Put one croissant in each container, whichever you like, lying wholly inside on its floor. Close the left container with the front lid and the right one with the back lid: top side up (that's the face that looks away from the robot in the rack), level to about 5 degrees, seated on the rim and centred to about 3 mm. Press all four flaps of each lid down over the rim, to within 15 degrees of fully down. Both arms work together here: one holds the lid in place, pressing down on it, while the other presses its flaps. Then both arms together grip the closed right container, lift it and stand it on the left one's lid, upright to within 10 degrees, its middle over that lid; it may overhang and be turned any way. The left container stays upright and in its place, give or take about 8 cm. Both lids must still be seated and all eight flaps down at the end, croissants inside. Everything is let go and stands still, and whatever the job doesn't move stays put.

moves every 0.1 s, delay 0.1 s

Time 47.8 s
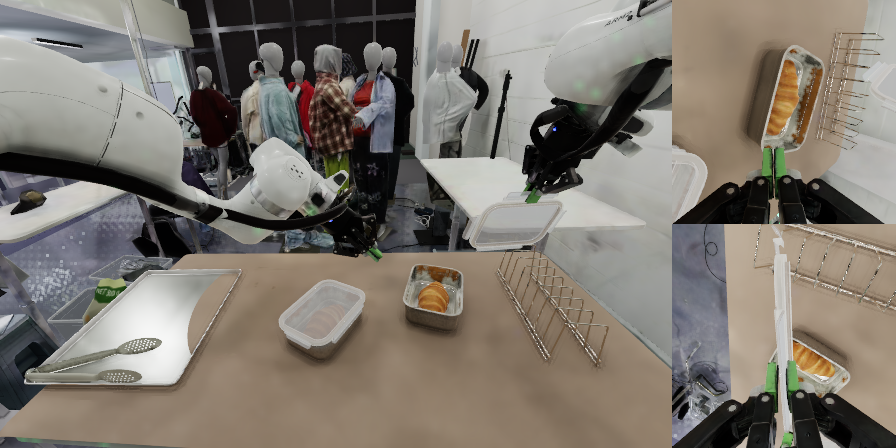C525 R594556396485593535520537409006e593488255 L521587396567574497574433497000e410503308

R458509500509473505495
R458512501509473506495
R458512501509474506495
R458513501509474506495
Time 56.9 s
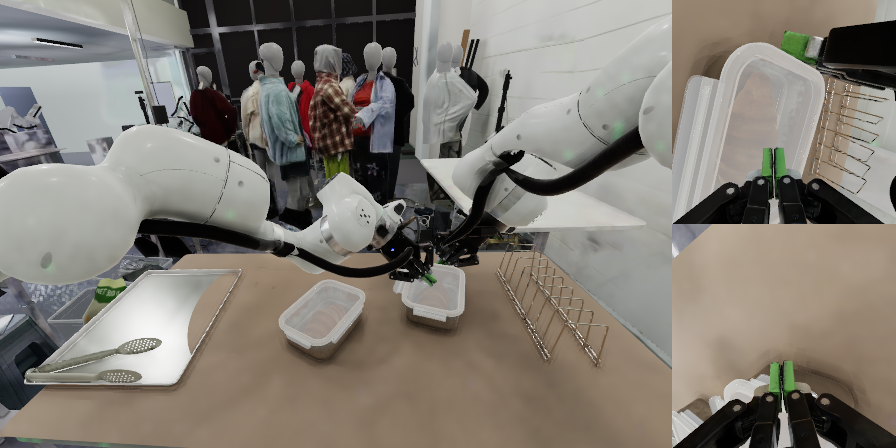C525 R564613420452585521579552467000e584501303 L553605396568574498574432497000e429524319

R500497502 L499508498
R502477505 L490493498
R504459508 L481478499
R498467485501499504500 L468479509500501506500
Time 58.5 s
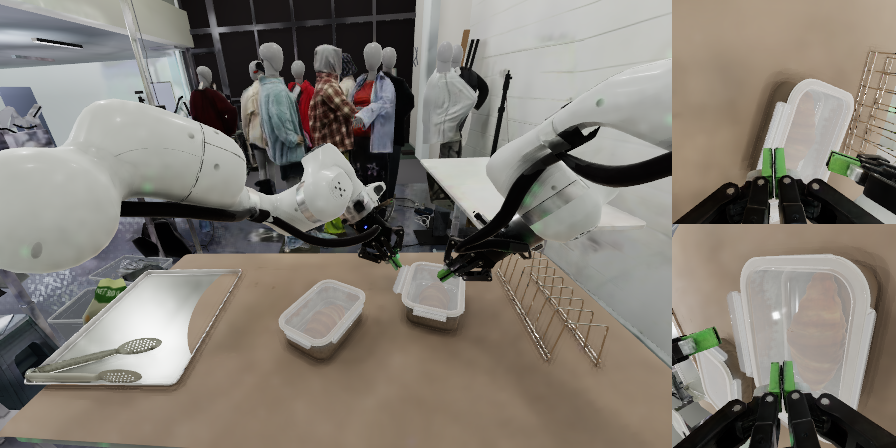C525 R557602394438574525569567472000e591490279 L534600406553585498585447496000e424519318

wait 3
R496505501
R493510502
R494512502 L500503499
R498510503 L500506498
R500505502 L500519499
R500506502 L501530501
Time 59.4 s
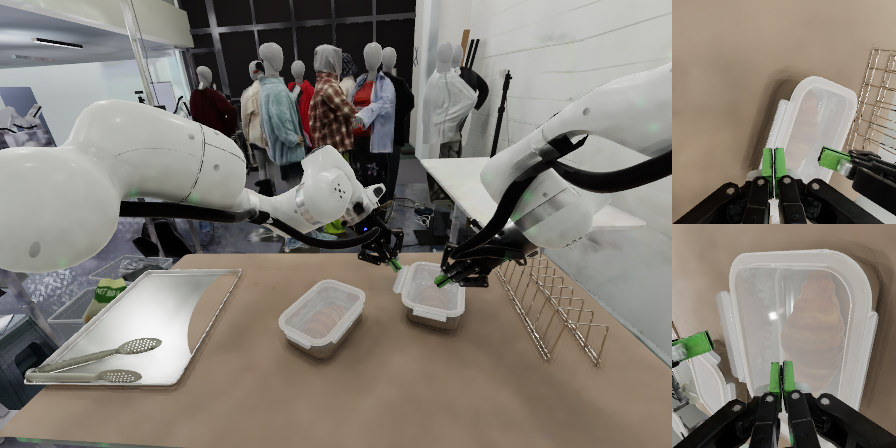C525 R555606394438574525569567471000e590491281 L534603405553585498585447496000e425520318

R499507502 L504529501
R499507501 L507520499
R500507501 L508508498
R500507501 L509507498
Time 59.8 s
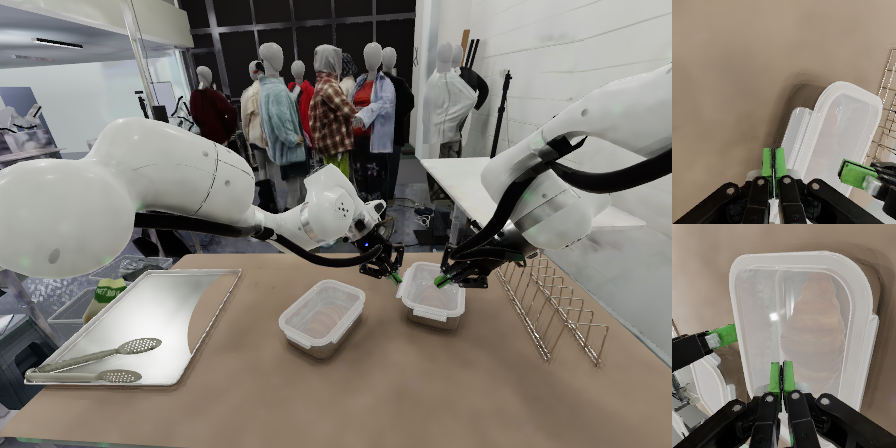C525 R555607394438574526568567472000e590491281 L535611404553585498584447496000e426523320

R500507501 L510506498
R500507501 L510506497
R500507500 L504502499
R500507500 L497496503
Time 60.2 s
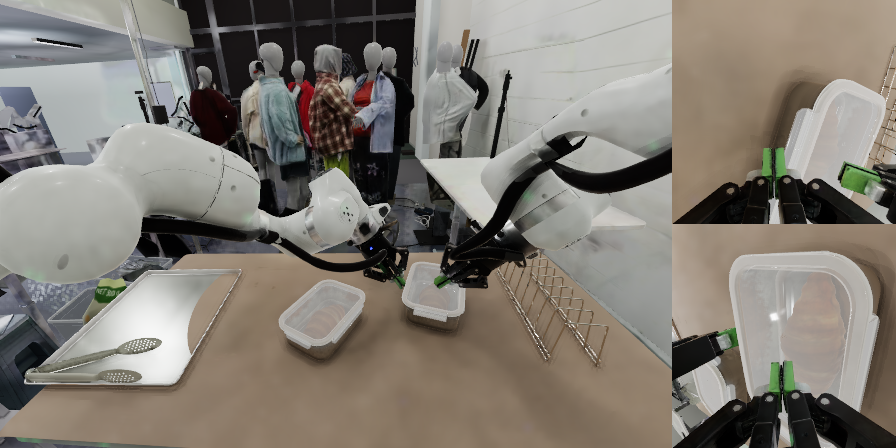C525 R555606394438574526568568472000e590491281 L538613403553585498585447496000e426523320

R500507500 L492475505
R500507500 L490458504
R500507500 L498467482
R499507500 L505491462
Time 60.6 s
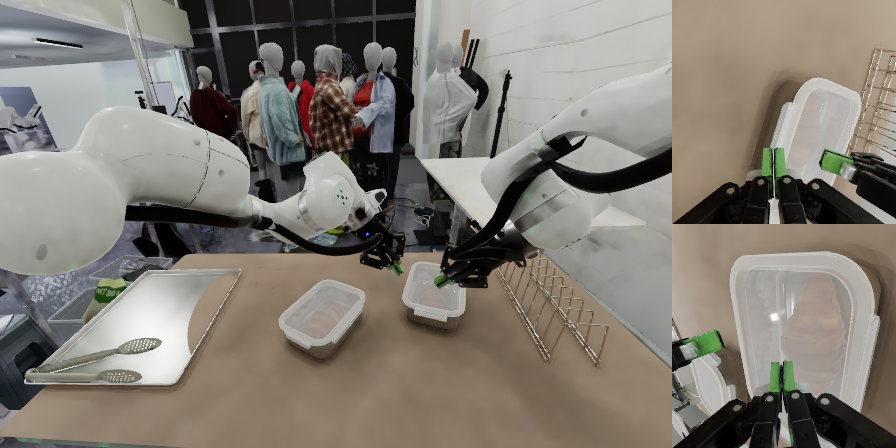C525 R555607394438574526568568472000e590491281 L535599403554584498584446496000e425518316

R499507500 L511510450
R500507500 L510504454
R500507500 L505497457
R500507500 L506498456
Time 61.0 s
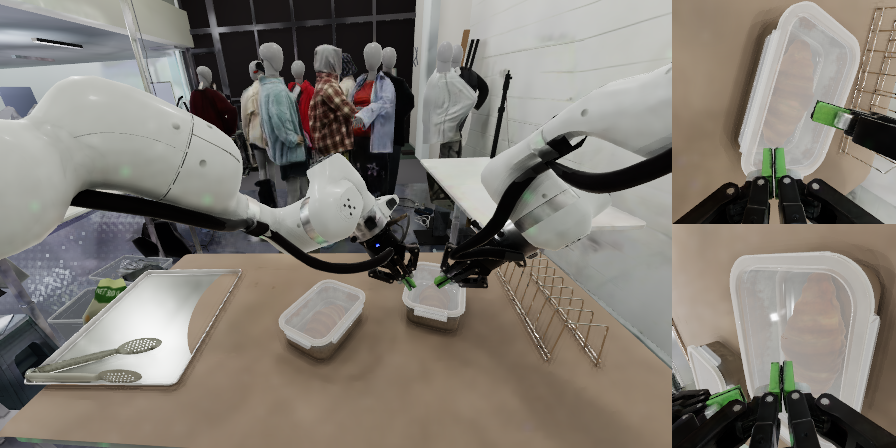C525 R555607394438574526568568472000e590491281 L539601383553585497585447496000e423510308

R500507500 L509501455
R500507500 L509501456
R499507500 L504514476
R500507500 L500528494
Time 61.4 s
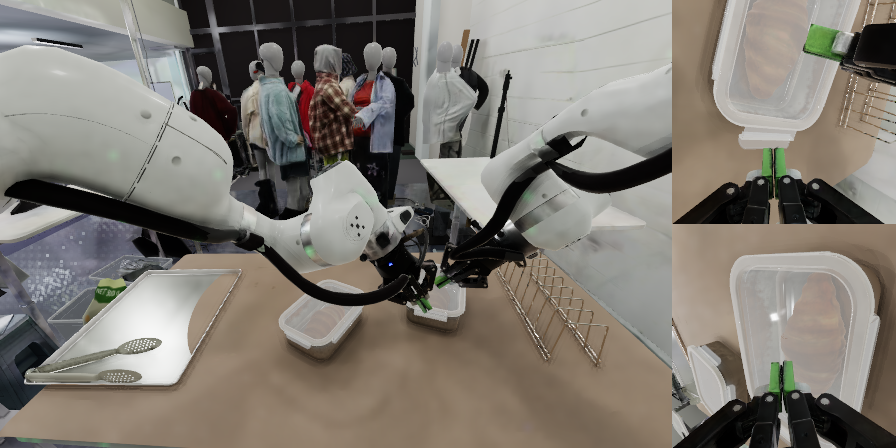C525 R555607394438574526568568472000e590491281 L542602365553585498585447496000e423506302

R500507500 L500530509
R499507500 L504519508
R500507500 L506506507
R500507500 L505505509
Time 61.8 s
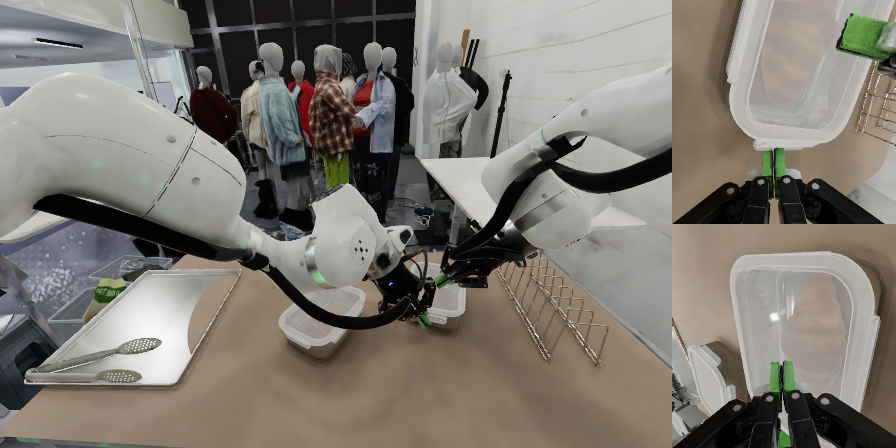C525 R555607394438574526568568472000e590491281 L542611368553585498585447496000e425509304

R500507500 L505506510
R500507499 L504504509
R500507499 L501499502
R500507499 L498495496
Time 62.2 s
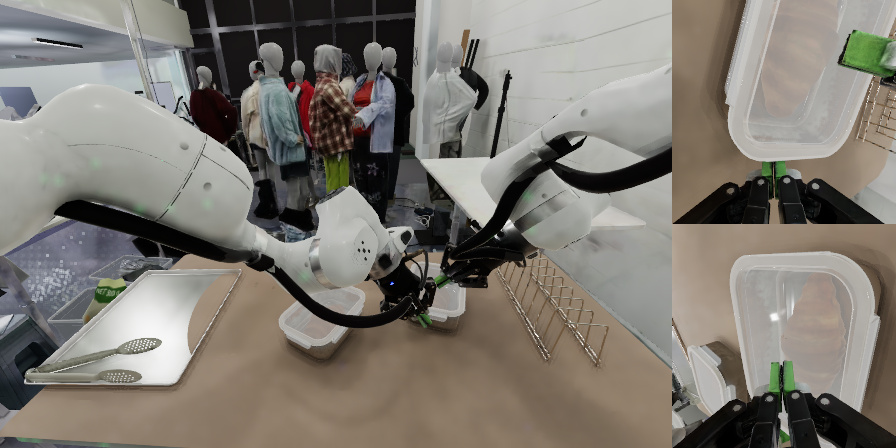C525 R555606394438574526568568472000e590491281 L543613370553585498584447497000e425509305

R500494499 L497476492
R500481499 L496458491
R508479496508490495514 L494464507507512498514
R516486492516479492511 L490486524514524495509
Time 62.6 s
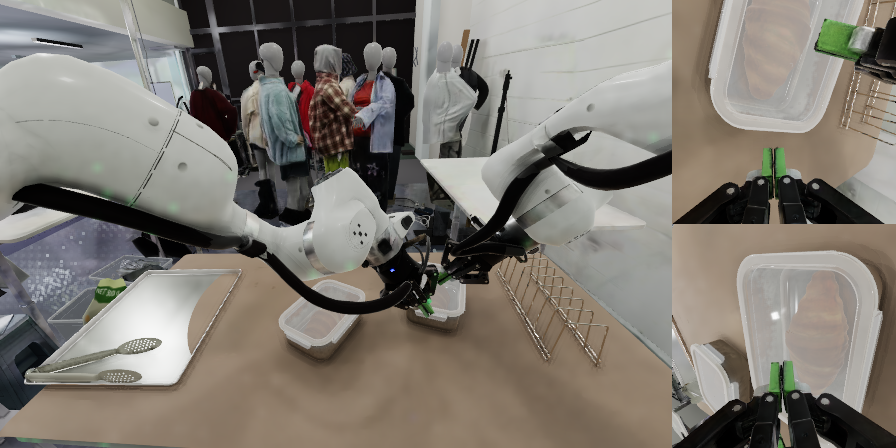C525 R556600394439575526572566479003e591490278 L542599368554584498583446488002e422506304

R523499489518475491518 L490504535516528493516
R521498491518475491510 L494498532516528492507
R518497492518475491519 L496490525517528492516
R517500491518476491511 L494494526516528491509
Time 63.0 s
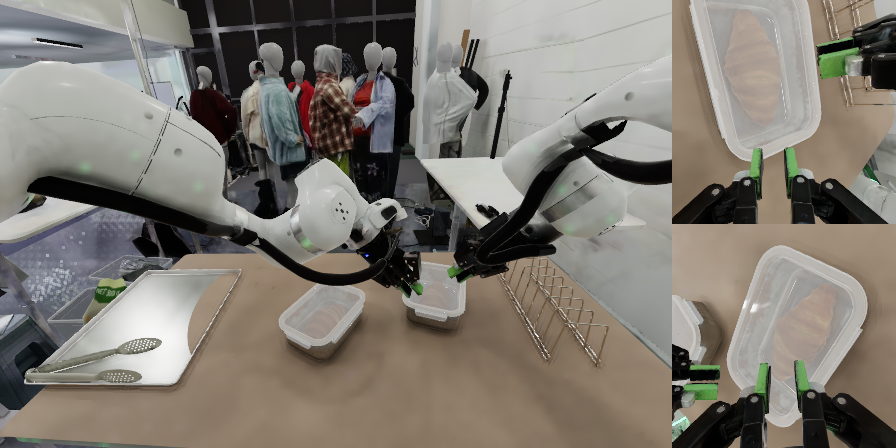C525 R565599390440576524580555526021e593489274 L538598381561579495563448442020e417509310

R518505492518476491519 L493503527516527492516
R517506493518475491513 L495503526516528492508
R514509493518475491518 L496503523517528492515
R514510494518475491513 L495504523516528492507
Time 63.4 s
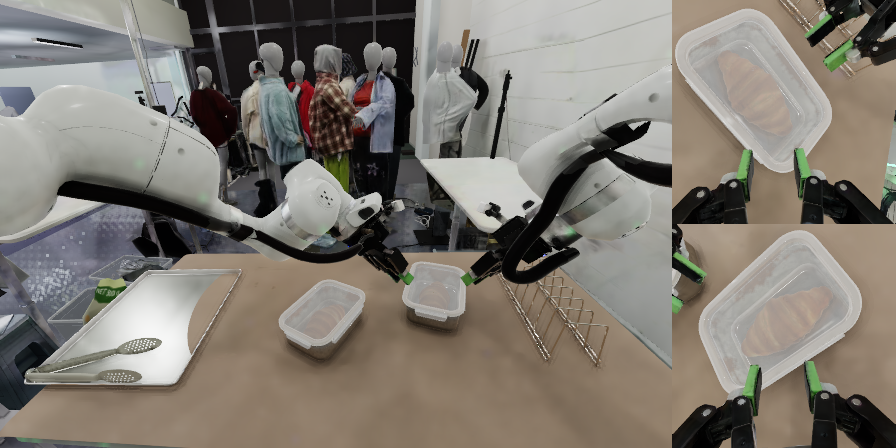C525 R572602387442578522568532566043e595489272 L534599391566574487526462412037e413514319

R514512495518476491515 L494508522516527492514
R515512495518476491509 L496509521517528493507
R511510497514482493511 L497509520517528493514
R508508497510487495500 L496509521516528493507
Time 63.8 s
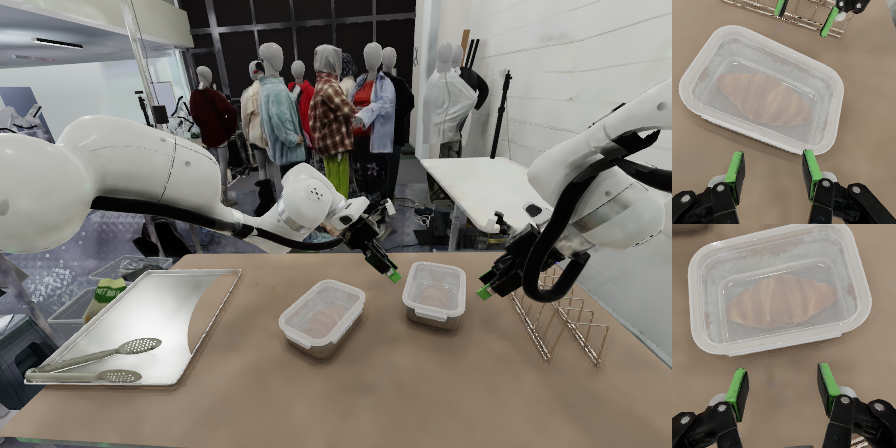C525 R577606385444580523544505590059e595489272 L532603399566571478484485402052e411524328

R502503500505494498500 L496507517512521494509
R501502501 L497506513509514496500
L500502505505507499500
L501501502
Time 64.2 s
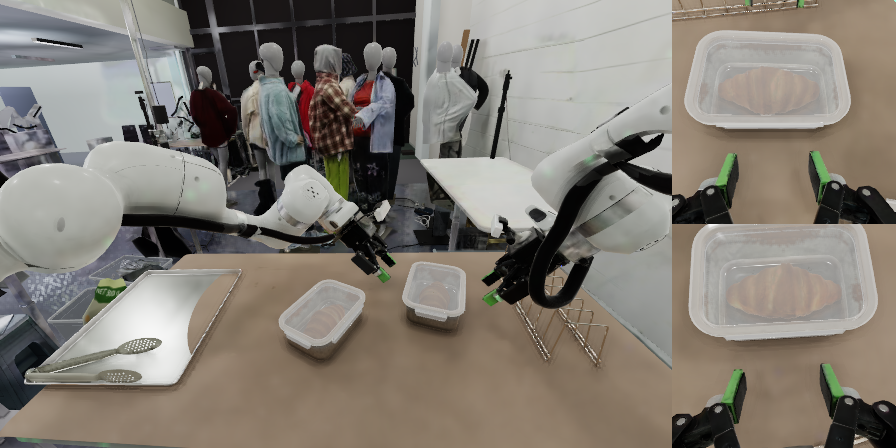C525 R578607384445580523539501592062e596489272 L530605404565570473461500408062e411532334

hold
L501502501
L500502501
L500502501
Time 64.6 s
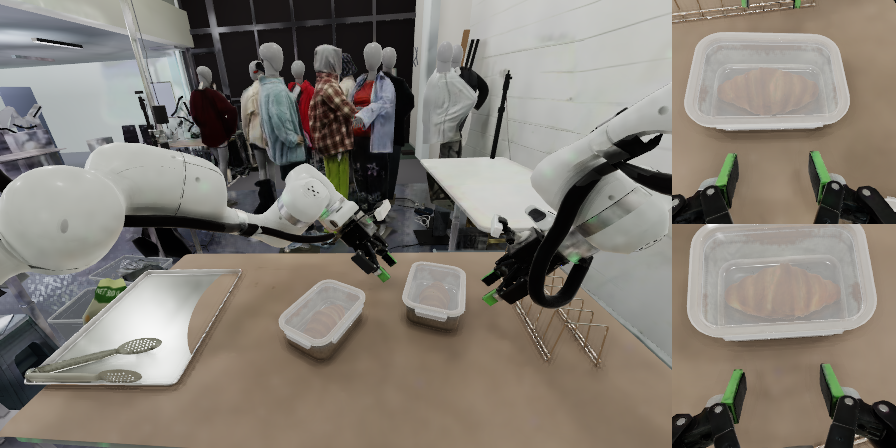C525 R578607385444580523539501592062e595489273 L530604404565571472461500408062e411532334

L500502501
hold
hold
hold
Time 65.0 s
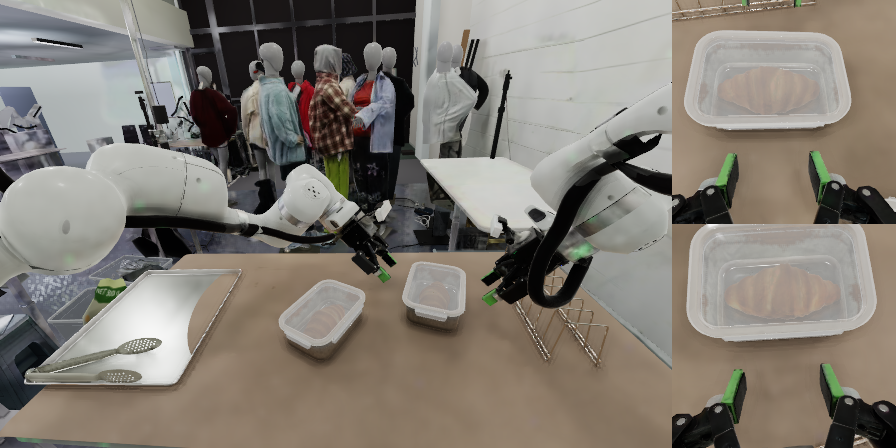C525 R578607385444580523539501592062e595489274 L530605404565571472461500408062e412533334

hold
R492516504 L508517499
R485532508 L516534497
R482536510 L522537495
R485526510 L521525494
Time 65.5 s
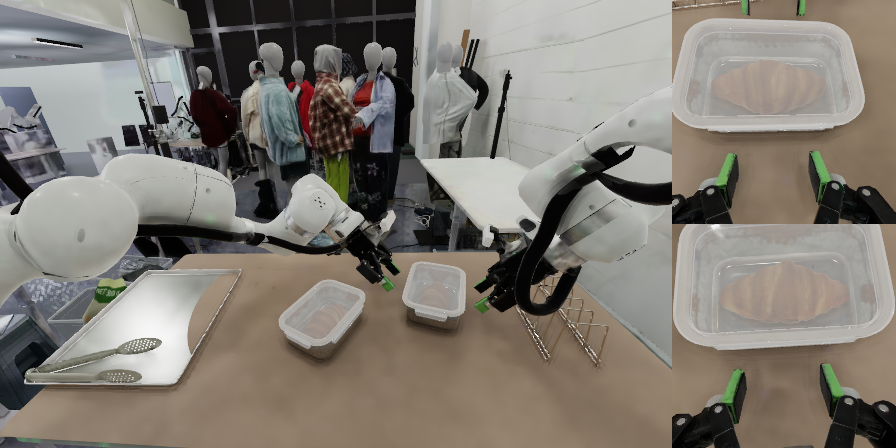C525 R573618387445580522539501592062e593490279 L536616403565571472461500408062e415537335

R490509506 L513509495
R493508503 L509507496
R493505503 L507506498
R493502504 L507502498
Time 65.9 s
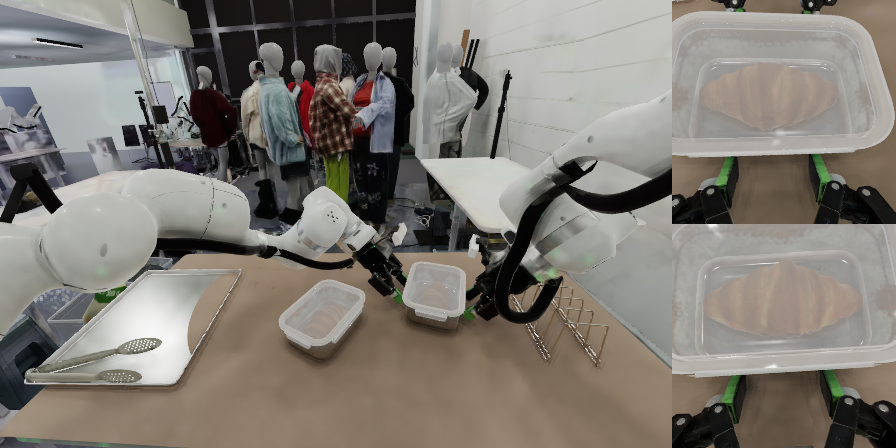C525 R569621388444580523539501592062e590492285 L540620401565571472461500408062e418541335

R494499503 L506498498
R494500503 L506499497
R493500502 L506499497
R493499502 L507499496
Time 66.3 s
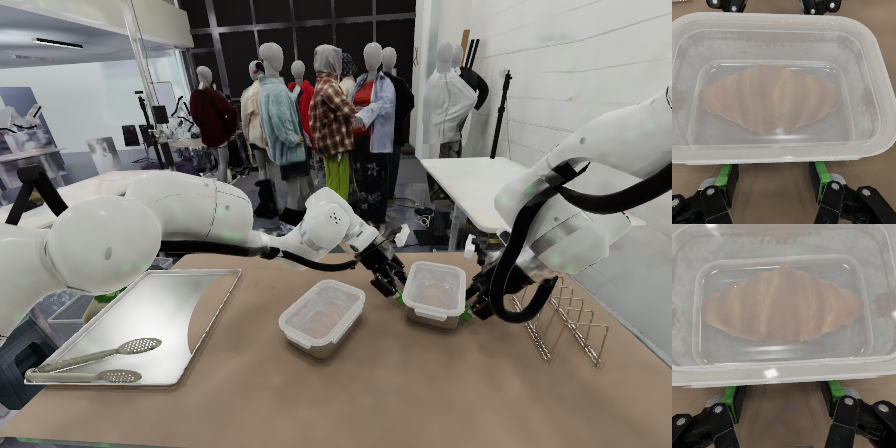C525 R569621389445580523539500592062e590492286 L541620401564572473461500408062e419542335

R493494502 L507494496
R493489502 L507489496
R493470501 L507471495
R492455501 L506456494
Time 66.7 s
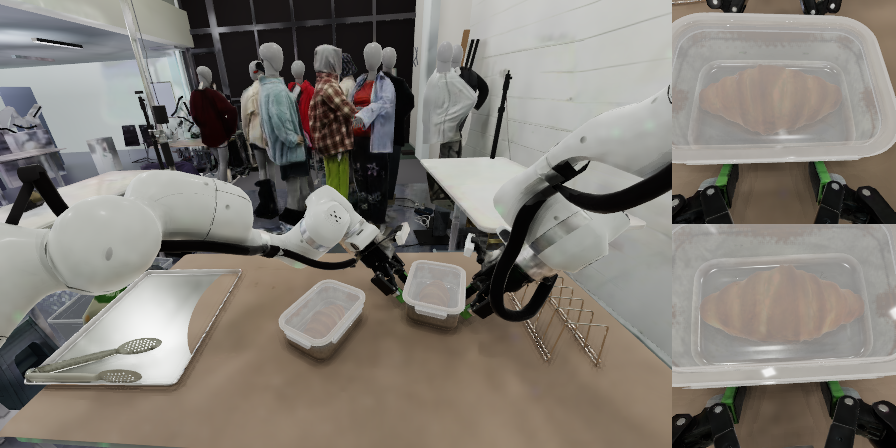C525 R569618390446580524539500592062e591492283 L541616402564572473461501408062e419540334

R491446499 L505448493
R490450498 L504451492
R472468494 L486469489
R455480491 L469481485
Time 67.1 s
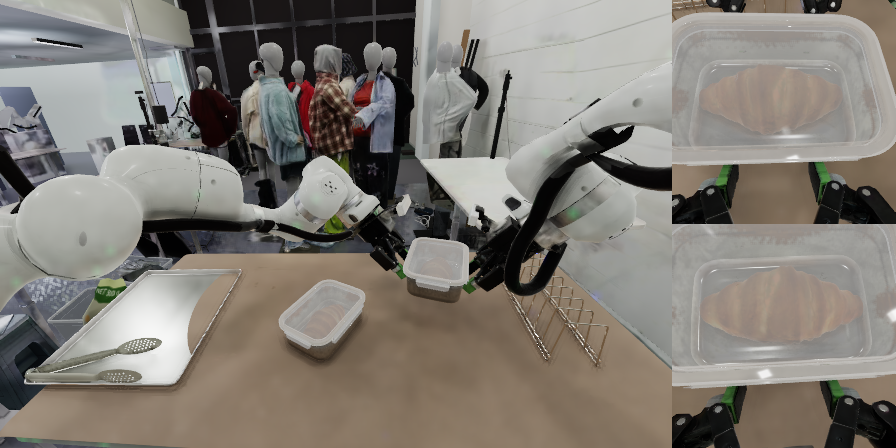C525 R567599389445580524540500592062e593489272 L539598401564572473461500408062e415531331

R440494488 L454493481
R441499488 L455496481
R444500487 L458499481
R444499488 L458499482
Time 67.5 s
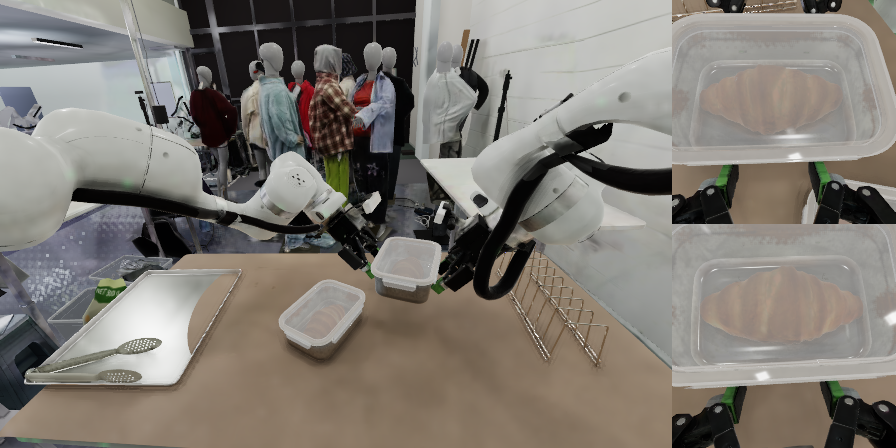C525 R545599384445580523539501592062e591488268 L517597396564572473461500408062e402517326

R443498488 L457499482
R443498488 L457499481
R443499488 L457499481
R443499488 L457498482
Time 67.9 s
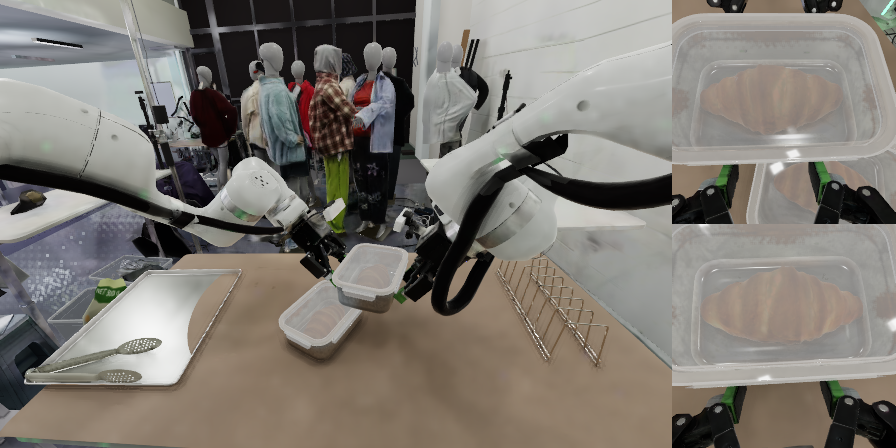C525 R524599379445580523539500592062e587488269 L496598391564572473461500408062e392507317

R443499489 L457498483
R444499489 L458498483
R455498492 L469498485
R466498494 L480498488
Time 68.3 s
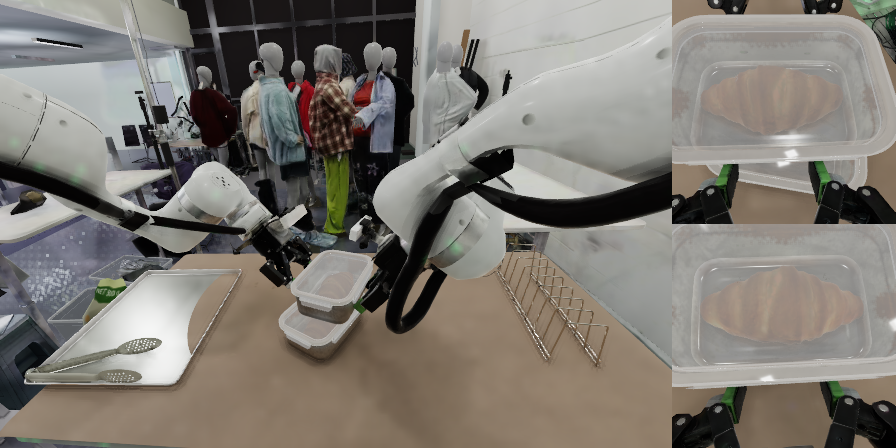C525 R504600374445580523539500592062e583489271 L476598386564572473461500408062e387500308

R484497498 L498498492
R491496501 L505498494
R495495502 L509497495
R495495502 L508497495
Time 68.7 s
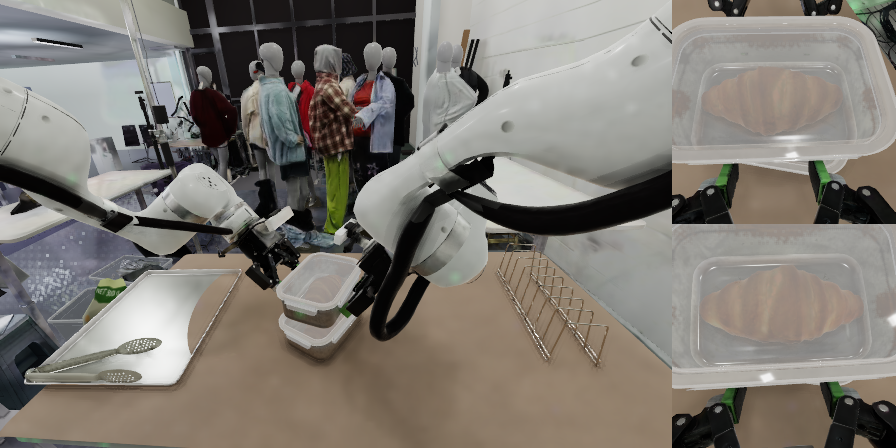C525 R501601373445580523539500592062e581490273 L474598385564572473461501408062e386499306

R494495502 L508497495
R494495502 L508497495
R494495501 L508497495
R494495501 L508497495
R494495501 L508498495
R494495501 L508498495
R494495501 L508498495
R494495501 L508497495
R494495501 L508497495
R494501501 L508504495
R494507501 L508510495
R494509502 L508512495
R494505503 L508508496
R493500502 L507504496
